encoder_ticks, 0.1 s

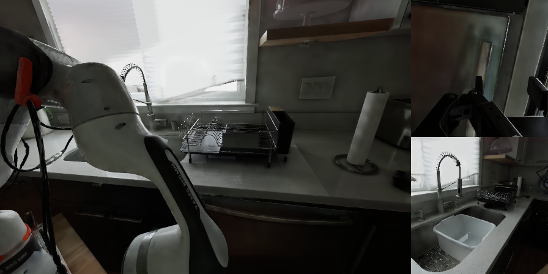R joints -30 38 -36 -127 96 84 -76, 417 -326 -45, 86 45 -25, 17 21 96, 58. Camera 103 -605 417, 72 57 -40, 60 -80 -5
1706,2485,1639,599,3137,3001,1186,58

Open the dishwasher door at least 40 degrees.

1604,2628,1712,709,3198,2893,1196,58
